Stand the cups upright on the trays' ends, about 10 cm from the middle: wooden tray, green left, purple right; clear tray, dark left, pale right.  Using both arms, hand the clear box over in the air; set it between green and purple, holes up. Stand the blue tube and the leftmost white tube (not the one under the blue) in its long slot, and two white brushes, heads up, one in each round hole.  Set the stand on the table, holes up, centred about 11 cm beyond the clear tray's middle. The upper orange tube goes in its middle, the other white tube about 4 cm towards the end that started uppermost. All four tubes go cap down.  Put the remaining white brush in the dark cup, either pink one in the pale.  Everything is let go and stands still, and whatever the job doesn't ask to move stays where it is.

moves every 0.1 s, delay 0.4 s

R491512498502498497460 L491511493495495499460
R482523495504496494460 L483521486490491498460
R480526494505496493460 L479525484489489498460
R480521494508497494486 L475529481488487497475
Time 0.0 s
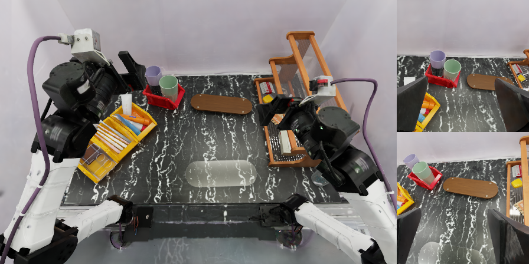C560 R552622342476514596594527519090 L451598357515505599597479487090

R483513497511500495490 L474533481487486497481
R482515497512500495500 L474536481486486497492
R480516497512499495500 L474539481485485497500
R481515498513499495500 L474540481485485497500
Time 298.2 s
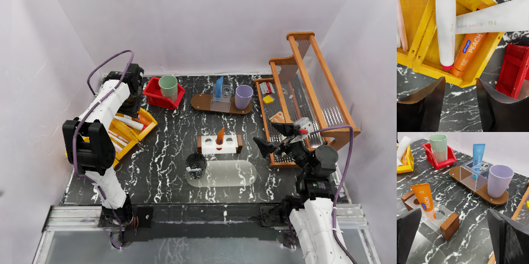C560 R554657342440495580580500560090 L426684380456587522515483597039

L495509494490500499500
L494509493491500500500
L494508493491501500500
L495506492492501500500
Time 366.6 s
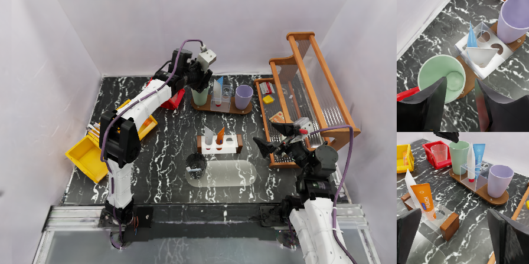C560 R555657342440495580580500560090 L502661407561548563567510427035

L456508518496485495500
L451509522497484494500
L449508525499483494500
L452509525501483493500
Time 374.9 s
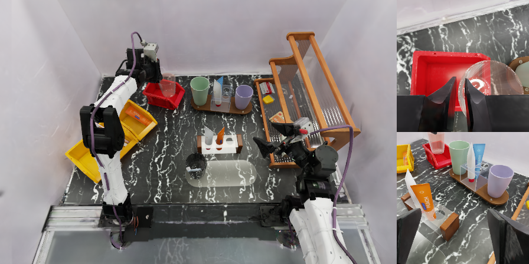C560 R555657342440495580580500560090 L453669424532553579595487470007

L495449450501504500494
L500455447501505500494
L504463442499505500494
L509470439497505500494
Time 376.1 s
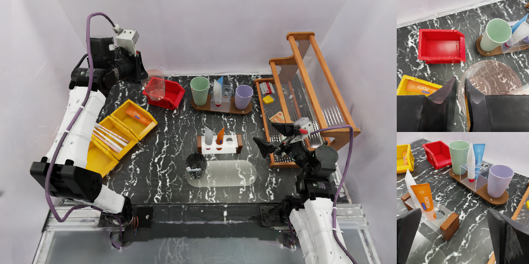C560 R555657342440495580580500560090 L452632385536548580593489465007

L519490461
L524496457
L520497464499500499494
L519496465
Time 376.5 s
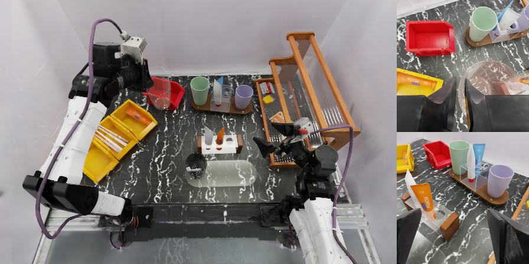C560 R555657342440495580580500560090 L459630374539550578592489462007

L519496467500499498494
L524500463
L519498470
L517498471500498498494
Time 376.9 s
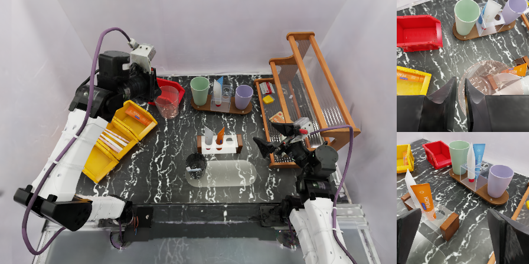C560 R555657342440495580580500560090 L467630363541550576590489458007

L517499472501497498494
L519502470500497499494
L526503467
L524502470501497497494
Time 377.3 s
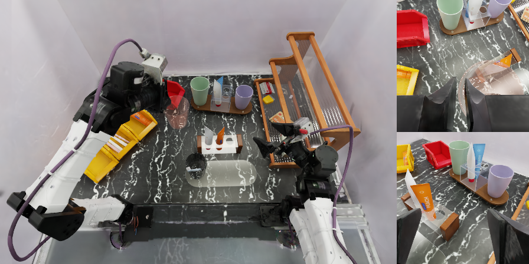C560 R555657342440495580580500560090 L476631354544551574589488456007

L522504473501496498494
L524506475501496497494
L526505479502495496494
L529508481502495496494
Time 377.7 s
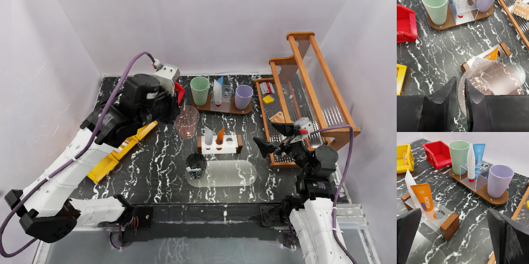C560 R555657342440495580580500560090 L485634344545552572588489453007

L522505489503495496494
L524507493503495496494
L527509494503495495494
L534512491503496495494
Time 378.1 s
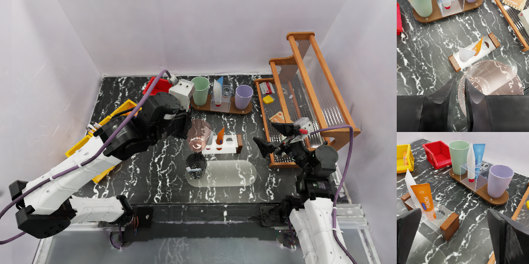C560 R555657342440495580580500560090 L494639335546553571587490451007

L529510492502497495494
L528512497502497495494
L528512500503496494494
L534516499503497494494
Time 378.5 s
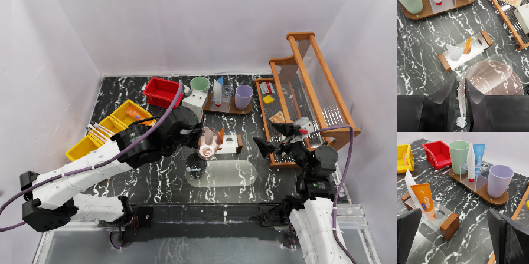C560 R555657342440495580580500560090 L504646330546553571586491450007

L529513498502497495494
L529514501502497495494
L529514504503497494494
L533518505503497494494
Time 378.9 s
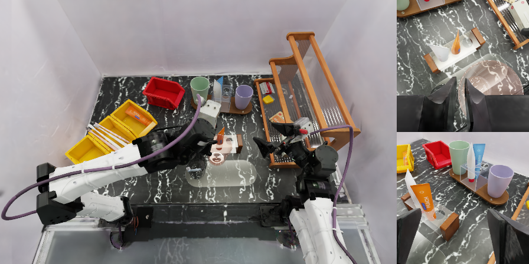C560 R555657342440495580580500560090 L511652329546553571586491451007

L528516503503498495494
L529515503502498495494
L530514503503498494494
L535517504503498493494
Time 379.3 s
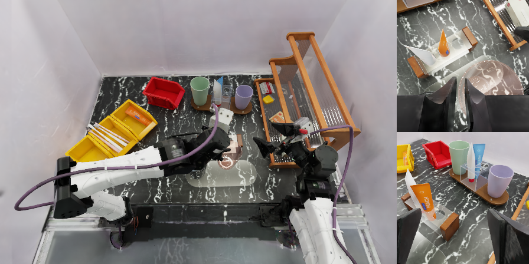C560 R555657342440495580580500560090 L520660329546553571586490451007

L529513503503498494494
L528515502502498494494
L528515503503498494494
L529516503503498494494
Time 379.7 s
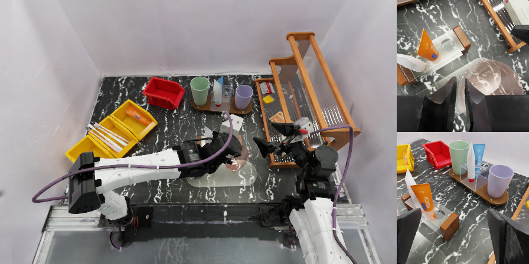C560 R555657342440495580580500560090 L528669330547553570586491450007

L523520502502498495494
L516516501502498495494
L511510501503498494494
L508504500503498494494
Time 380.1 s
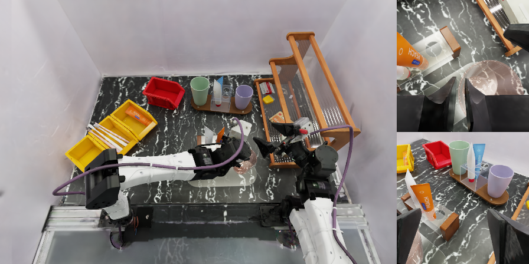C560 R555657342440495580580500560090 L537680331547554570586491450007

L507504500503498495494
L506503499502498495494
L505503500502498496494
L504503499502498496494
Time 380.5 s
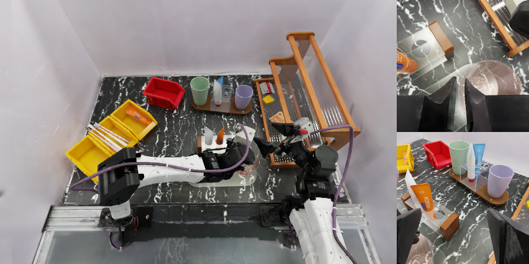C560 R555657342440495580580500560090 L539686331548553570586490449007

L503503499502498497494
L503502499502498497494
L503502499502498497494
L503501499502498497494
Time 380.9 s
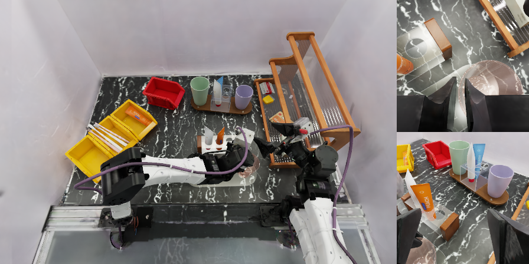C560 R555657342440495580580500560090 L539690331548552570586489449007

L503498499502498497494
L503496499502498497494
L502496499502498497494
L502496499502498498494
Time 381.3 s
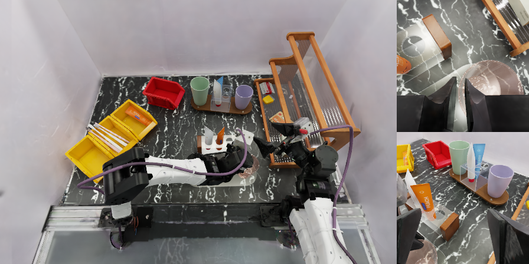C560 R555657342440495580580500560090 L539692331548552570586489449007

L501496499501498498494
L501495498
L501495498
L501495499
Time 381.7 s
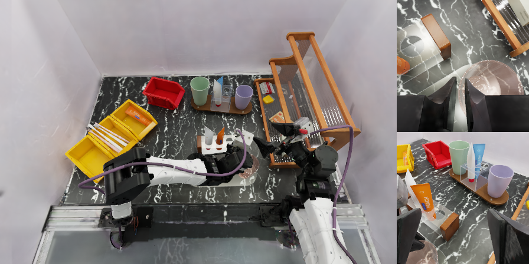C560 R555657342440495580580500560090 L540692332549551571585488449007

L501496498
L501495499
L501495498
L501495499
L501496499
L501495498
L501495499
L501495499
L501495499
L501495499
L501496498
L501496498
L501496499
L501496500
L501496500
L501496500
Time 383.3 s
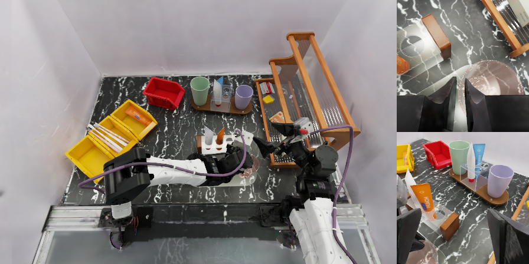C560 R555657342440495580580500560090 L540692331549551571586488450007

L501496500
L501497500501499497494
L500498500501499495494
L500500500501500493494
L500500500500500492494
L499501499500500494494
L498504499499501497494
L498504499
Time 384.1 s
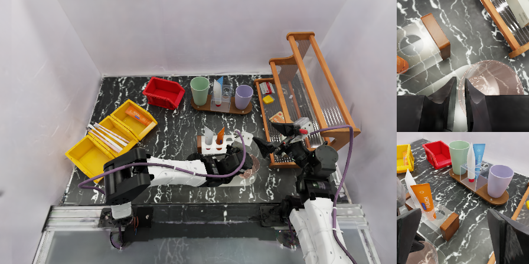C560 R555657342440495580580500560090 L540692331549549572586486451007

L497504498
L497504497
L497504497
L497504498499501501530
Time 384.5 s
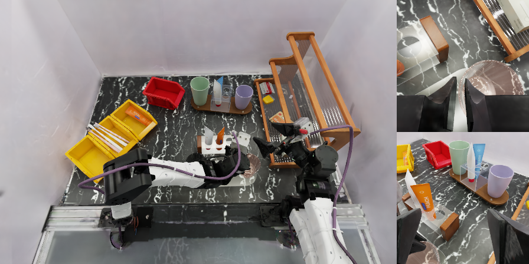C560 R555657342440495580580500560090 L541692332552545573585482451007

L497504498499501501530
L497503498499501501526
L498502499
L498501499
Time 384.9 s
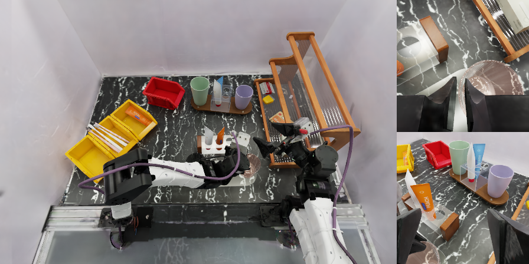C560 R555657342440495580580500560090 L541692332552545573585481451009

L499501499
L499501498
L492489489
L485476480
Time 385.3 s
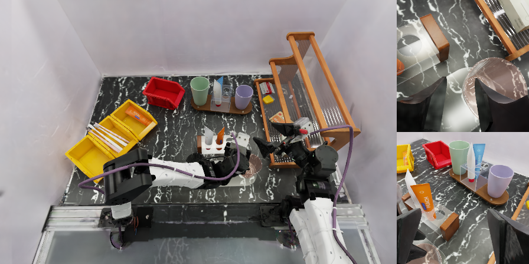C560 R555657342440495580580500560090 L540693331552545573585481451035

L478464472
L475454468
L465453479498496501500
L455460491495491504500
L446466505492486506500
L443464512491483506500
L439461520490480504500
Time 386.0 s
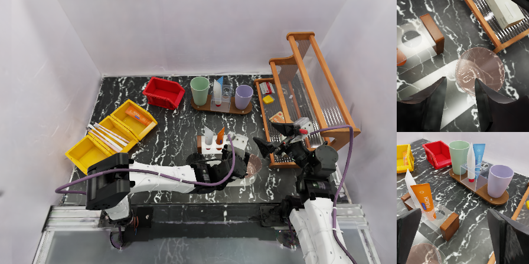C560 R555657342440495580580500560090 L536679322556543571583478449035

L434461522489478504500
L435471520489479505482
L437480516489481506482
L440488514489482506487
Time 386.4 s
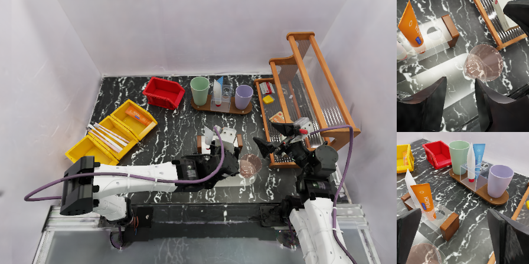C560 R555657342440495580580500560090 L524667324546549574589475461035

L455495507491488506500
L457496507491488504500
L457496506491488503500
L452495510490486502500
